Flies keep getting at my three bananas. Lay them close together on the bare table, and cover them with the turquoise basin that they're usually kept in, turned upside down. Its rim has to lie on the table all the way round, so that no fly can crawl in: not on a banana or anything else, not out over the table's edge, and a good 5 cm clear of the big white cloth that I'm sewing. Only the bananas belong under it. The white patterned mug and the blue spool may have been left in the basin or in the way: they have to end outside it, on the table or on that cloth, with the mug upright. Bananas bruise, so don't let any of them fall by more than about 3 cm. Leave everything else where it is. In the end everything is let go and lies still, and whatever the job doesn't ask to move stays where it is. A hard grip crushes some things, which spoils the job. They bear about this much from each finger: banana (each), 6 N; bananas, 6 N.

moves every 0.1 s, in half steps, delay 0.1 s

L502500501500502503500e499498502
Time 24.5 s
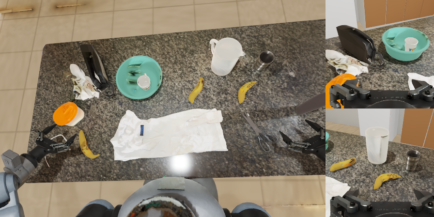C573 R604699285469559575592499539103e600673142 L380702284532559574591502459103e385670144

L506502502500508510500e496494502
L514506501503516520500e491488505
L522510501502524530500e488482506
L528516499500532536500e481476511
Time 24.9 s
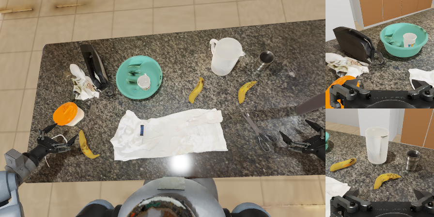C573 R604699285469559575592499539103e600673142 L382704285531564570583517447103e383667145

L537518498501540541500e476472515
L539526489501546548500e478470516
L541532483497554553500e475468519
L538538476494560554500e472466524
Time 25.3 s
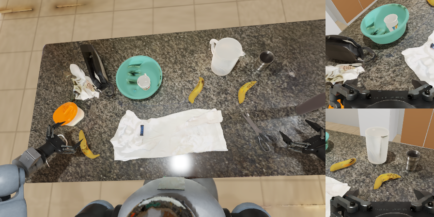C573 R604699285469559575592499539103e600673142 L388708283529574561555540426103e379662148

L532542469493564555500e473466525
L519546462491564558500e475468523
L510544460488566559500e474468528
L500540460486566557500e474470530
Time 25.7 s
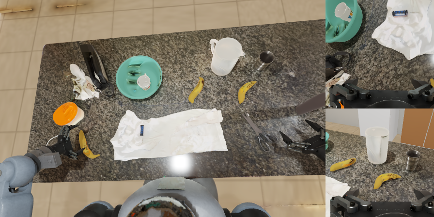C573 R604699285469559575592499539103e600673142 L392717277518588544495545411103e374656153

L486534462486562555500e478472529
L477526465484558553500e479474527
L471516472484552551500e480478530
L469508481486546545500e482482527
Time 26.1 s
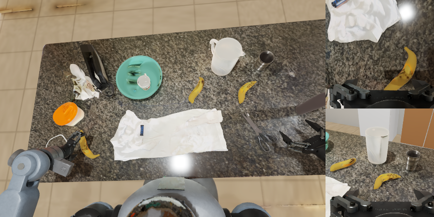C573 R604699285469559575592499539103e600673142 L387722270493596529440519422103e369650159

L470502487488540539500e487484520
L473498492491534531500e491488515
L482496497495524524500e493492512
L491496498496514515500e495494509
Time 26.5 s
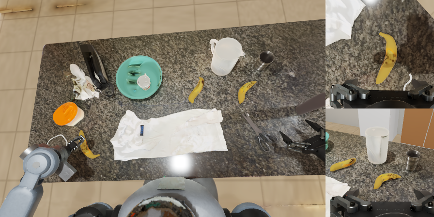C573 R604699285469559575592499539103e600673142 L382722269480594526424502435103e367648162

L500498500498506506500e496498505
hold
hold
hold
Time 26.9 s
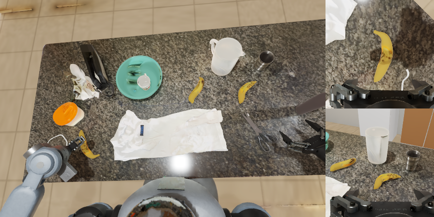C573 R604699285469559575592499539103e600673142 L382722269478594526422499437103e366648163

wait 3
L498512499500506500460
L497524498500510500460
L495530491498508499460
L493532492498508499468
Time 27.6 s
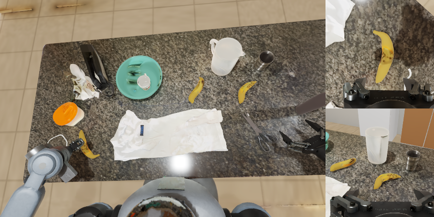C573 R604699285469559575592499539103e600673142 L382726269479594528418499442058e367647161

L493532492498510499480
L495532491498510499490
L492530491498508499500
L493522492
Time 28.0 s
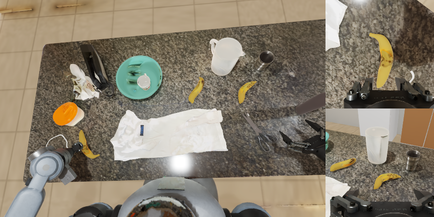C573 R604699285469559575592499539103e600673142 L381732268482594530414500448043e369647160

L493522492497504500500
L494528495498506499500
L494532495498508499500
L491532495497506500500
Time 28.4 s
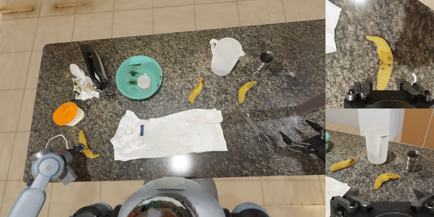C573 R604699285469559575592499539103e600673142 L380736269483594531412500452043e369647159

L494532495498506499500
L495532496498508499500
L493530492497506500500
L495522494498504499500
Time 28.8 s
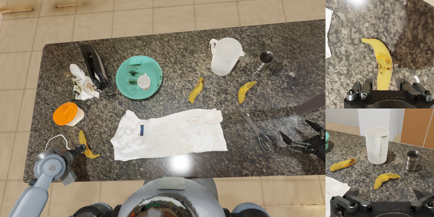C573 R604699285469559575592499539103e600673142 L379742268484594531410499457043e368647160

L496520499
L493522500e492492514
L493520502e489492517
L496520499
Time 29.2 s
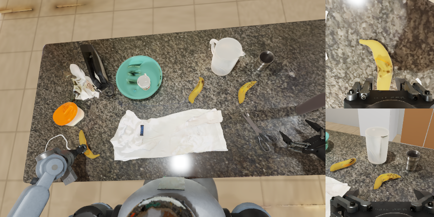C573 R604699285469559575592499539103e600673142 L379745269485594531409500458043e367646162

L494518501
L496516499
L494514501
L497514500
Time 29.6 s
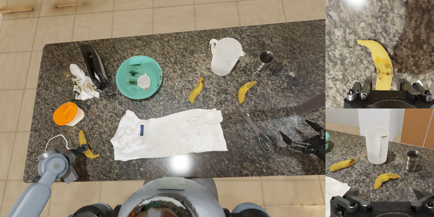C573 R604699285469559575592499539103e600673142 L378748270485594531409500458043e366646164

L497512500
L496512499
L496512499
L496512499
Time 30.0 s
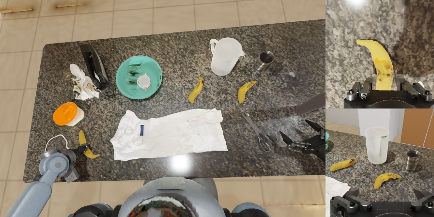C573 R604699285469559575592499539103e600673142 L378750270485594531409500458043e365646166

L497512500
L497512500
L496512499
L496512499e498510503
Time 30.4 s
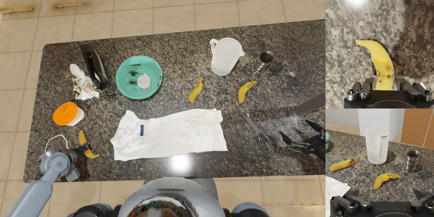C573 R604699285469559575592499539103e600673142 L378752271485594531409500458043e364646167

L496510499e498510503
L496510502
L497508500
L497504500
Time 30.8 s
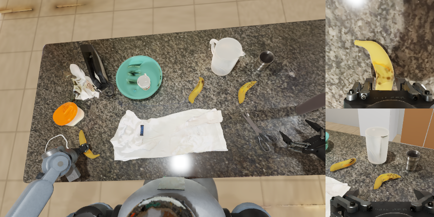C573 R604699285469559575592499539103e600673142 L377754271485594531409500458043e364647167

hold
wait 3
L498500499500500500495
L500500500500500500495
L500500500499500502495
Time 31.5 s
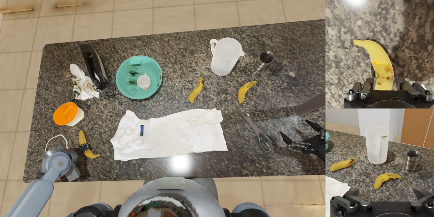C573 R604699285469559575592499539103e600673142 L377754271485594531409500458039e364647168

L500500497499500502495
L501500498500500500495
L500500500500500500495
L500500500500500500495
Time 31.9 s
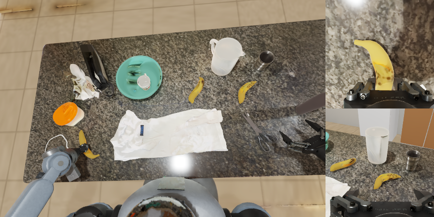C573 R604699285469559575592499539103e600673142 L377754271485594531409499458033e364647168

L500500500500500500495
L500500500500500500495
L500500500500500500508
hold
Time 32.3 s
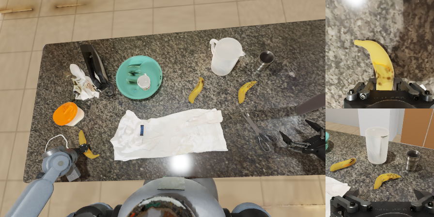C573 R604699285469559575592499539103e600673142 L377754271485594531409499458031e364647168

L500494500
L500490500
L500478500
L500470503
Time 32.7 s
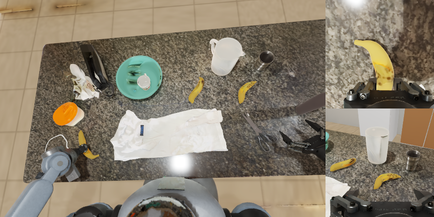C573 R604699285469559575592499539103e600673142 L377751270485594530409499458031e364647167

L501478506
L502478507
L503472502
L502466507
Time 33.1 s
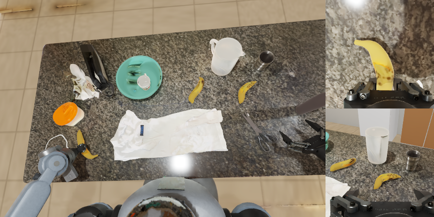C573 R604699285469559575592499539103e600673142 L377748271485594530409499458031e365647165

L504468508
L504468508
L504474505
L505476506
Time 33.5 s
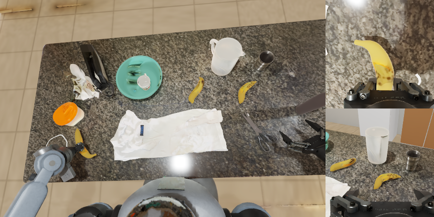C573 R604699285469559575592499539103e600673142 L378742271485594530409499458031e366647164

L510474510e497490508
L510470513e495490509
L511472511
L511472511
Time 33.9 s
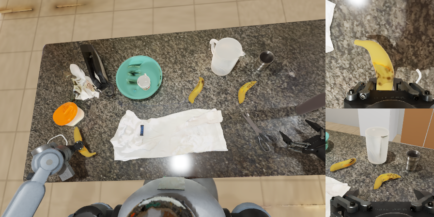C573 R604699285469559575592499539103e600673142 L379737273485594530410499457031e366646164

L513472513
L513470513
L513472513
L515474517
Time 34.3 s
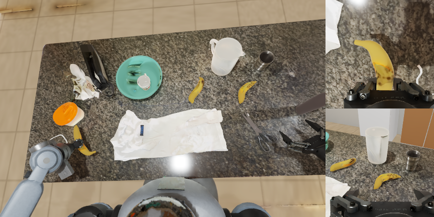C573 R604699285469559575592499539103e600673142 L382732274485594530410499457031e365647166

L517476518
L518474519
L517474518
L515476519
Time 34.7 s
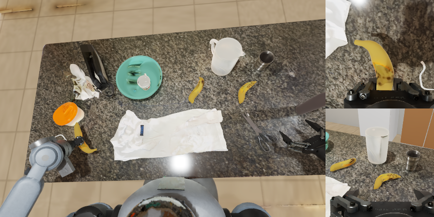C573 R604699285469559575592499539103e600673142 L385728277485594530410499457031e363647170

L517476518
L518476519
L518474519
L510484513
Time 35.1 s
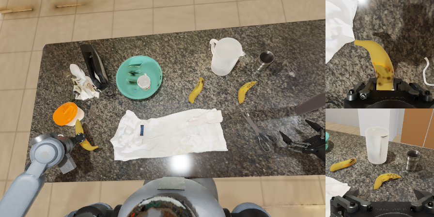C573 R604699285469559575592499539103e600673142 L388723280485594530409499458031e361648174

L504492508
L502496504
L502496504
L500496503
L500498503
hold
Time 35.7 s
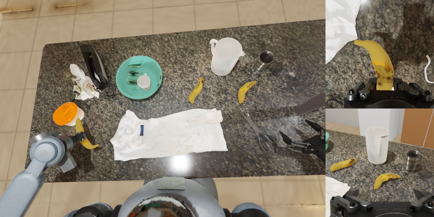C573 R604699285469559575592499539103e600673142 L388723281485594531409499458031e360648175

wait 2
L501500506e498500506
L503498520502502501500e491502521
L505498539502504501500e486502542
L508500559503506502500e480502563
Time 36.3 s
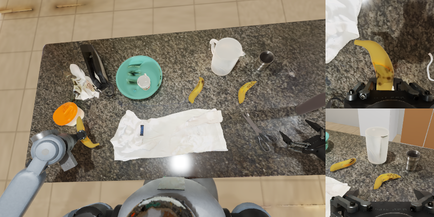C573 R604699285469559575592499539103e600673142 L390722286485594532408499460031e358648182

L513500575504508501500e478504581
L522500590504508501500e478506597
L532498606506508502500e482506615
L547498617506512502500e490508628
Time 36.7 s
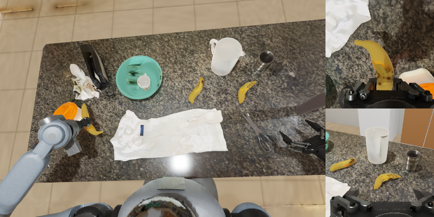C573 R604699285469559575592499539103e600673142 L396722303487592536406500466031e356649200

L560500622506512502500e501508637
L577498627509512502500e513508644
L595498629510514500500e528510648
L612498624508514499500e542510649
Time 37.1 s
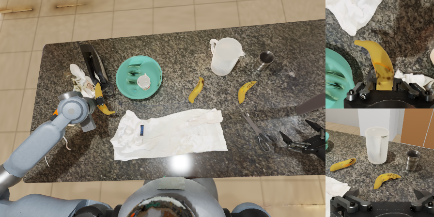C573 R604699285469559575592499539103e600673142 L413721329490589544403501477031e358651229

L627498618508514499500e558510648
L640494610508514499500e570510642
L650494597508514499500e583510632
L654494585510514497500e590510619
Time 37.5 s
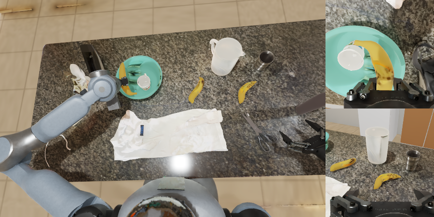C573 R604699285469559575592499539103e600673142 L447719353498586551401503490031e374653261

L654496568508512496500e595510603
L651496556507510498500e599510591
L644494543507510498500e597508577
L631494530505510496500e588506560
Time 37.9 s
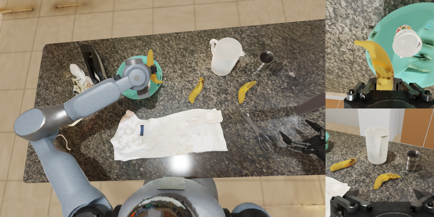C573 R604699285469559575592499539103e600673142 L479717362504583556400506499031e393655279

L613496521504508495500e577506547
L593496514502506497500e564506534
L565498507e549504525
L536500505503500500500e527502514
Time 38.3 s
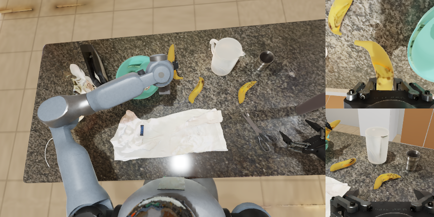C573 R604699285469559575592499539103e600673142 L497716364508582557400508504031e404655286

L509502505e509502505
L499504502
L499504502
L497504500
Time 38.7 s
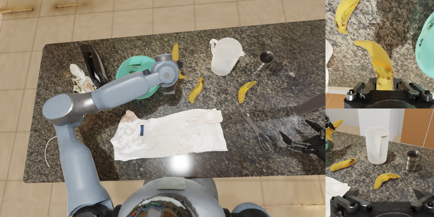C573 R604699285469559575592499539103e600673142 L498716365508581558400508504031e406655287

L497504500
L499504502
L500504500
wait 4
L500512503496500502500
L501524508493500502500
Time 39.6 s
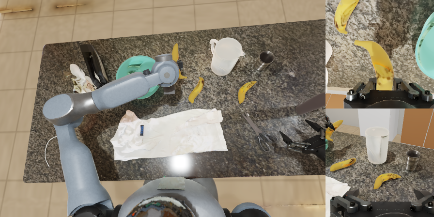C573 R604699285469559575592499539103e600673142 L498717365508582557400507504031e407655287

L501530511490500503500e517480508
L501528511490500503500e518472509
L498520516495500504500
L499522514493500502500
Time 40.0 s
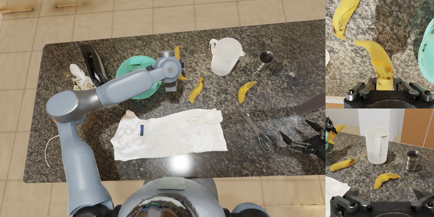C573 R604699285469559575592499539103e600673142 L499723367507586551400505504031e411653289

L501526511490500503500
L500520510493500502500e520486507
L500520510495498504500e520484507
L499520514495498504500
